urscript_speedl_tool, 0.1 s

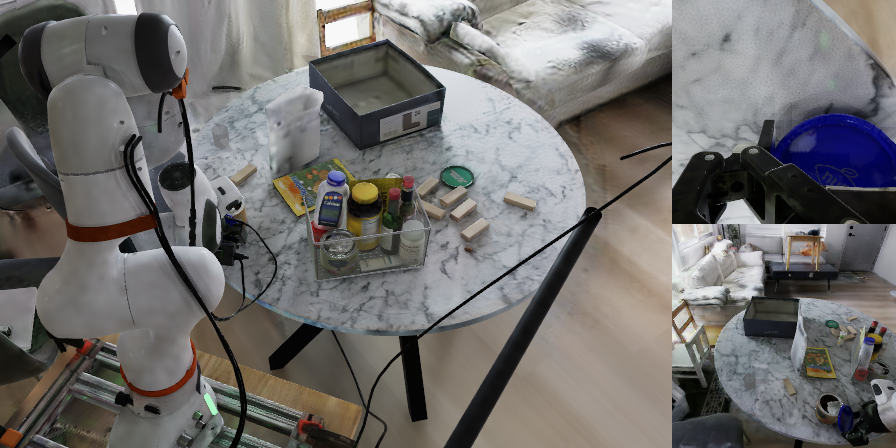R -275 1045 963, 4 93 36, -99 -1 14, 76. Camera 1058, -1 71 70, 100 1 0

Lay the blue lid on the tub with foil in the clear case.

speedl(in_tool([-0.033, -0.050, -0.187, -0.07, 0.11, -0.05]), a=5)
rq_move(75)
